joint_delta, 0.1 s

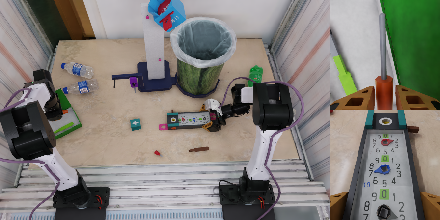R joints -2 121 62 -39 -59 -100, 317 -176 22, -3 86 -51, 100 4 0, 68. L joints 19 103 68 -44 -11 -91, 330 455 66, 11 26 -96, 93 32 20, 17. Camera -168 -5 967, 49 0 -87, -2 -100 -1

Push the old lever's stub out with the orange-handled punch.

R500499497509505491459 L499527468535498503485
